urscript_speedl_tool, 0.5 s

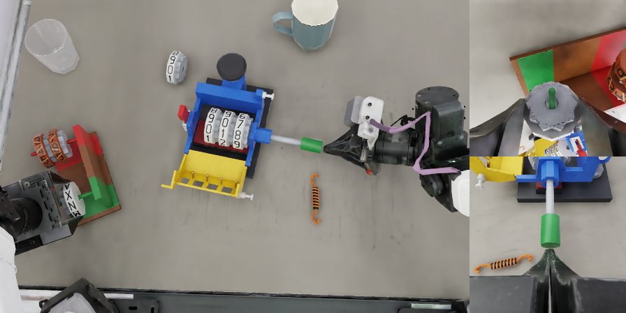R 105 805 274, -91 34 24, 25 -1 97, 0. L -359 824 192, -3 95 31, -32 -31 90, 62. Camera 891, -7 95 31, 100 7 0

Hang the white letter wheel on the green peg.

speedl(in_tool([0.000, 0.000, 0.000, 0.00, 0.00, 0.00]), a=5) # right
rq_move(255) # right
speedl(in_tool([0.001, 0.000, -0.001, 0.00, 0.00, 0.00]), a=5) # left
rq_move(38) # left
